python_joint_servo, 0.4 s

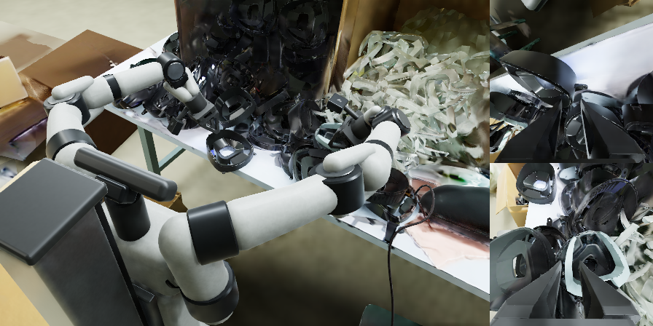R joints -92 39 -90 -50 58 -6 -74, 545 -205 109, 10 62 -78, 99 -11 4, 30. L joints -68 48 -50 -90 -96 -70 8, 494 150 56, 21 -38 -90, 52 82 -23, 31. Camera -304 -370 843, 63 33 -70, 46 -89 0
right.servo_j([-1.600, 0.684, -1.578, -0.868, 1.013, -0.112, -1.300])
right.gripper.move(0.030)
left.servo_j([-1.179, 0.838, -0.878, -1.571, -1.671, -1.219, 0.138])
left.gripper.move(0.031)

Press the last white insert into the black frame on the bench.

right.servo_j([-1.592, 0.676, -1.586, -0.880, 1.012, -0.111, -1.273])
left.servo_j([-1.160, 0.825, -0.882, -1.570, -1.676, -1.215, 0.122])
left.gripper.move(0.032)
